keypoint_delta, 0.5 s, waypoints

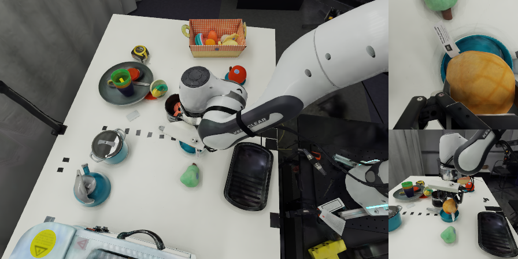R 2 756 340, 0 100 0, -90 0 44, 73. Camera 832, 0 90 44, 100 0 0

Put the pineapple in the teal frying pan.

R493532498478500511524500489
